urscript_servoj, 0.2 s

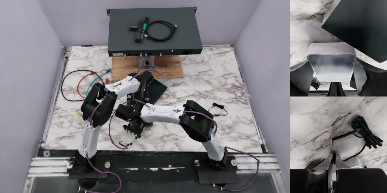R joints 66 122 88 -51 -4 -87, 188 69 20, -4 12 -99, 46 89 9, 7. L joints -37 121 87 -52 -1 -37, 295 67 14, 5 0 -100, 0 -100 0, 70. Camera -156 40 965, 49 -1 -87, -2 -100 0
servoj([1.1562, 2.1230, 1.5333, -0.8816, -0.0633, -1.5176]) # right
rq_move(236) # right
servoj([-0.6418, 2.1200, 1.5183, -0.9135, -0.0196, -0.6481]) # left
rq_move(58) # left

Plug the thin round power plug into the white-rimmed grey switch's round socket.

servoj([1.1429, 2.1332, 1.5657, -0.9083, -0.0516, -1.5148]) # right
rq_move(255) # right
servoj([-0.6418, 2.1200, 1.5183, -0.9132, -0.0206, -0.6475]) # left
rq_move(88) # left
